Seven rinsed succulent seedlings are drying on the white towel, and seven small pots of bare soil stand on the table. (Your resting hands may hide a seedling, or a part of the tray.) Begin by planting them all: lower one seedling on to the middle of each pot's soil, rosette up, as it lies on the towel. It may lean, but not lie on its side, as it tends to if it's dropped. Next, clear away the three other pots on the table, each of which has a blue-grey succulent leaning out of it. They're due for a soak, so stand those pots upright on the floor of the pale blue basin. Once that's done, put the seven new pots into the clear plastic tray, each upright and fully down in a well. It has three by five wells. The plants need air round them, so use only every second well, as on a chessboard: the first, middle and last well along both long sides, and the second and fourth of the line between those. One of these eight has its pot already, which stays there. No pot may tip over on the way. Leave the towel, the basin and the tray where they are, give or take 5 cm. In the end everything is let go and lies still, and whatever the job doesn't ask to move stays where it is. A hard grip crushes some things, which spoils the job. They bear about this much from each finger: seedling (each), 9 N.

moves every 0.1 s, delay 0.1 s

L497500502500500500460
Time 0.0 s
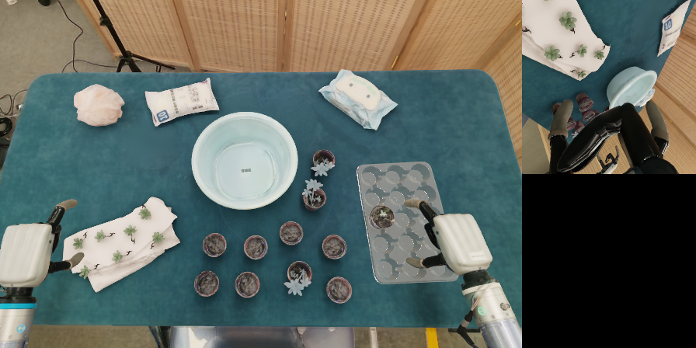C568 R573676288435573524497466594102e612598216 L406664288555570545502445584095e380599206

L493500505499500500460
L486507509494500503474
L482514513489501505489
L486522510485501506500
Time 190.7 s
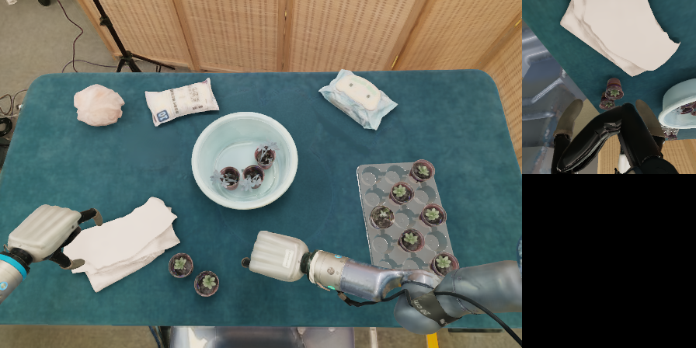C568 R500689272491596472403498526066e577589259 L410670284550585485528500596070e379586191

R464501493501488499500
R464501494501489500500
R465502494502488499500
R465502493502488499500
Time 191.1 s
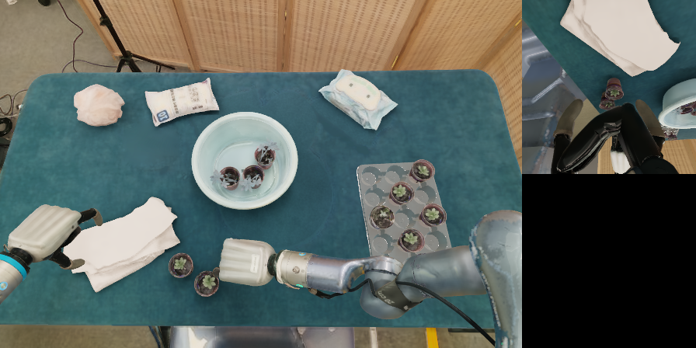C568 R486690270496596472401499511066e567591263 L410670284550585485528500596070e379586191

R468502494502489500500
R480501495501493500500
R484504497502496499500
R484506498501497499500
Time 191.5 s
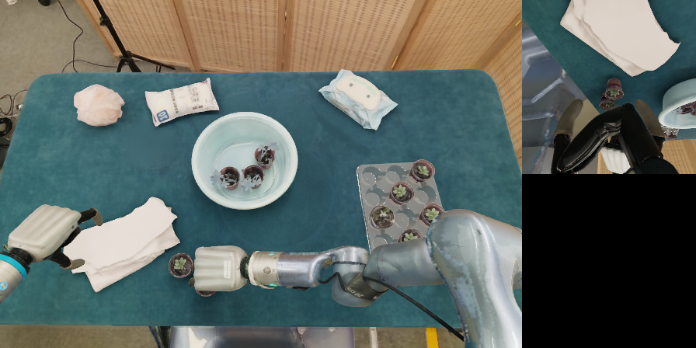C568 R475690267500596473400499498066e557592265 L410670284550585485528500596070e379586191

R485505497
R488504499501498500500
R490503498
R491502498500498500500
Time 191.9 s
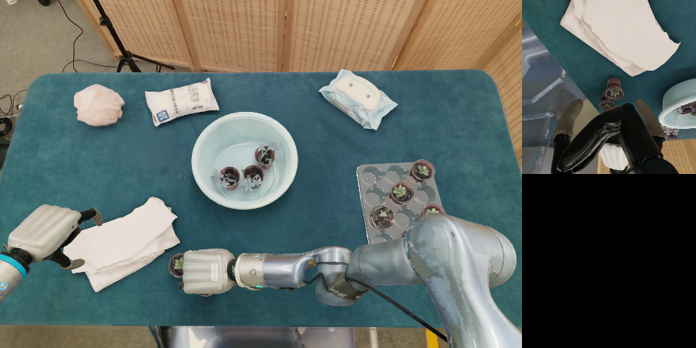C568 R470693266501596474400500496066e553594265 L410670284550585485528500596070e379586191

R492502499
R493502500
R493503498
R494502499501499500500
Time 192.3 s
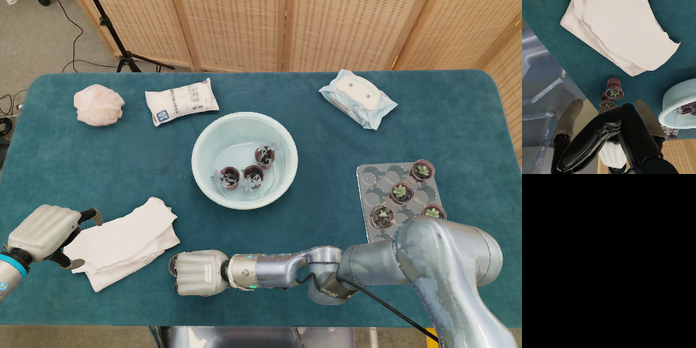C568 R467693266501596473400500494066e550595265 L410670284550585485528500596070e379586191

R497501500
hold
hold
hold
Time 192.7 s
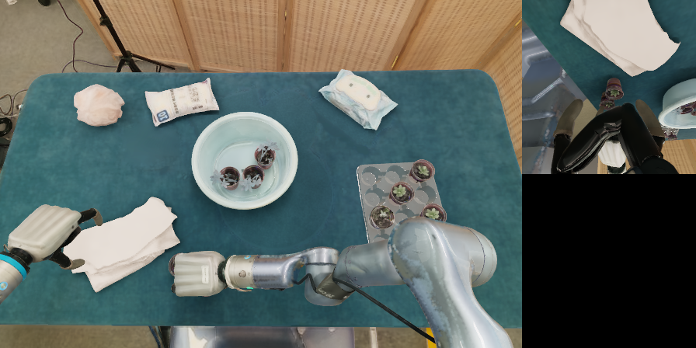C568 R466694266502597474400500494066e549596265 L410670284550585485528500596070e379586191

R499507501
R499514501
R500519500
R501520500
R502515499
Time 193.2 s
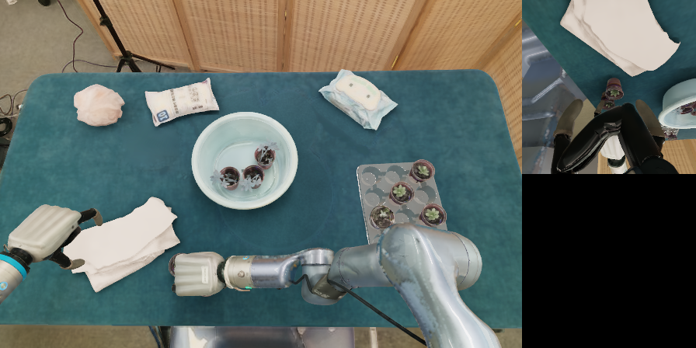C568 R465699266502597474400500493066e547600265 L410670284550585485528500596070e379586191

R502509499
R501504500500500500468
R501502501500500500468
R501501500500500500489
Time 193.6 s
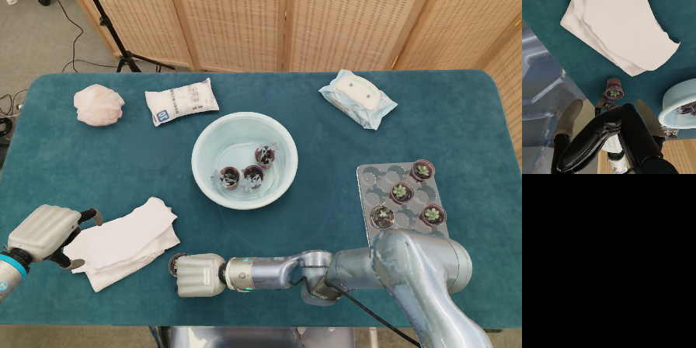C568 R465702266502597474400500493053e546603264 L410670284550585485528500596070e379586191

R501501500500500500495
R501501500499500500495
R501501500499500500495
R501496500501500500505
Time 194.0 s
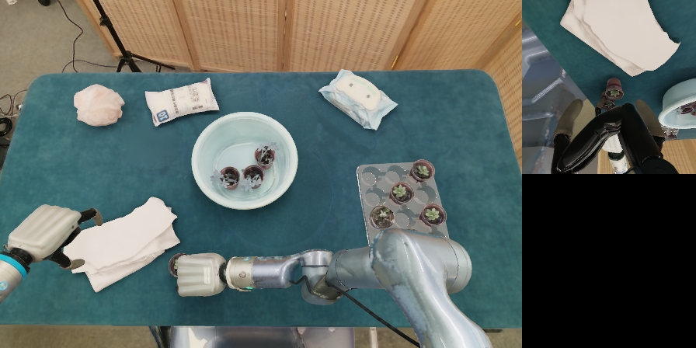C568 R465702266501596474400499493051e547603264 L410670284550585485528500596070e379586191

R501492500
R507479505
R512469511499502500500
R519473517500506500500
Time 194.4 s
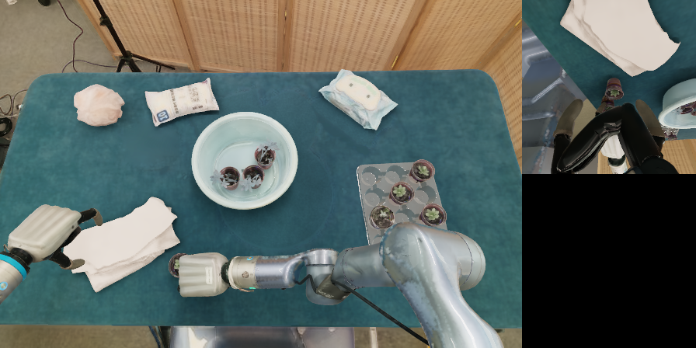C568 R468697266502597474400500493051e549599265 L410670284550585485528500596070e379586191

R524481518500508501500
R518491512498507501500
R519493514499507500500
R525493516499509500500
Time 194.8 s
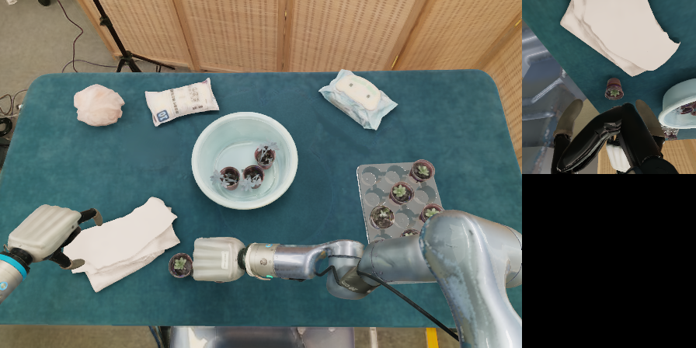C568 R476691272500597474400500502051e557592265 L410670284550585485528500596070e379586191

R530492522500512501500
R518495513500507501500
R518497512499507501500
R524496517499509500500
